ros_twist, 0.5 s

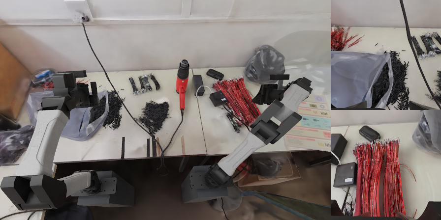R 366 -565 102, 65 29 -70, 17 -96 -24, 48. L 331 270 216, 71 0 -70, 1 -100 1, 74. Camera -109 -43 877, 50 -3 -87, -6 -100 1

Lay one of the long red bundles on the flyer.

right_twist: {linear: {x: -0.001, y: -0.005, z: -0.001}, angular: {x: 0.01, y: 0.01, z: -0.01}}
right_gripper: {position: 0.048}
left_twist: {linear: {x: 0.000, y: 0.000, z: 0.000}, angular: {x: 0.00, y: 0.00, z: 0.00}}
left_gripper: {position: 0.074}
